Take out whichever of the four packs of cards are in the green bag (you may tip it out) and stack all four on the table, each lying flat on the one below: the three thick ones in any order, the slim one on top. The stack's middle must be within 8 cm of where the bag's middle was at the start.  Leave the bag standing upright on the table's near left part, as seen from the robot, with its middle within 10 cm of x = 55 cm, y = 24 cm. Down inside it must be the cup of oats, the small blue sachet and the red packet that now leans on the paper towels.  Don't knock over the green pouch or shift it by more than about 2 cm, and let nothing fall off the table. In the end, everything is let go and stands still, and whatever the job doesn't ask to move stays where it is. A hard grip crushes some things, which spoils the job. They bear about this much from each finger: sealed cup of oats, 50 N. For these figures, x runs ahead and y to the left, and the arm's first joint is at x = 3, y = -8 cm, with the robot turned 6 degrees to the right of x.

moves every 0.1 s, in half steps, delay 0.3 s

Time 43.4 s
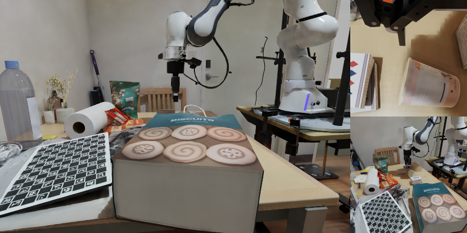C512 R499529461498600501504501400082e595393464

R470510530498492494500
R472508530498492494500
R473508527498492494500
R476508524496492495500
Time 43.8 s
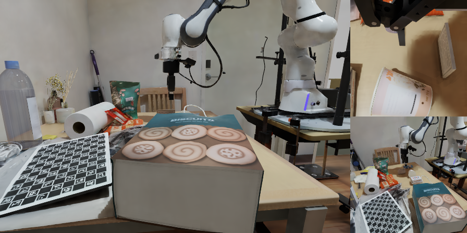C512 R495529470497600501506501400082e593394466

R479510521496492493500
R481510519496494493500
R479510515496494493500
R479510513496494495500
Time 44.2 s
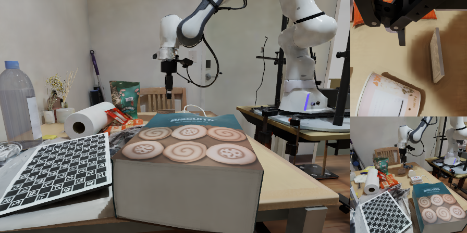C512 R493528474497600501507502400082e591395468

R482510510496494495500
R485510505496494495500
R488510502496494495500
R489510499496494495500
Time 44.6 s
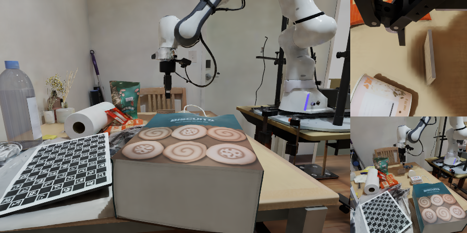C512 R491528477498600502507502400082e590396469

R491510499496494495500
R491510499496494495500
R491510499496494495500
R489510499496496495500
R491508499
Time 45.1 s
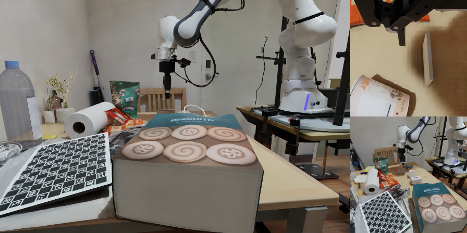C512 R491528478498600502508502400082e590396469

R494504500
hold
hold
R502496499
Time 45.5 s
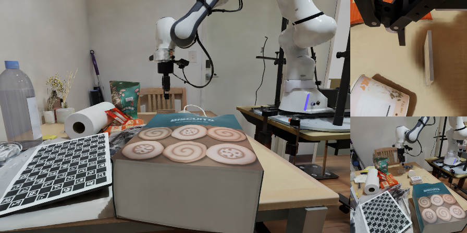C512 R490529478500600500510500401082e588398469

R504496499
R504498499
R504498499
R504498499
R504498499
R504498499
R504498499
R504498499
R504498499
R504498499
R504498499
R504498499
R504498499
R504522499500500500460
R504542499500500500460
R501550497501500502460
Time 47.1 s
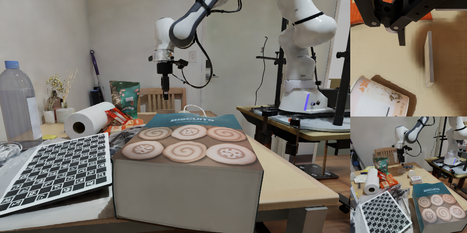C512 R489530478501600500510500401082e587398469

R493556498501500504470
R487558498501498504479
R484554497501498504488
R482550497
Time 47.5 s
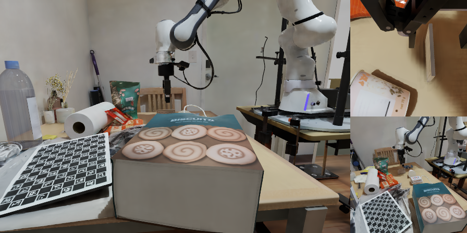C512 R491533478502600500510499400055e587399469

R480544496500498506500
R478534496500498506500
R478532496500498506500
R478532496
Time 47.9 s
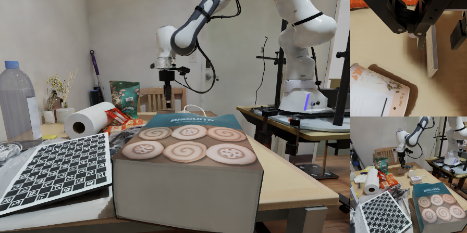C512 R492538478503600500509500400039e585401468

R480534496
R480534496
R480528496
R478524496
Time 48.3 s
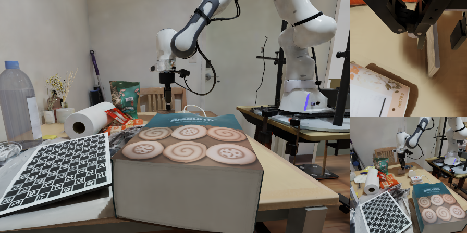C512 R492541478502600500509500400039e583403468

R478518496
R478516496
R478516496
R478516496
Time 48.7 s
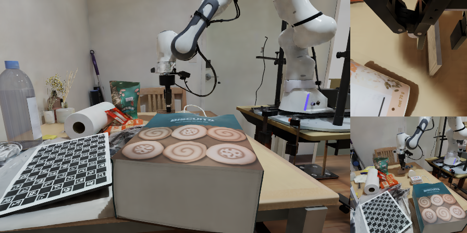C512 R492543478502600501509500400039e583404468

R480516498
R485512500
R489508504
R493502504
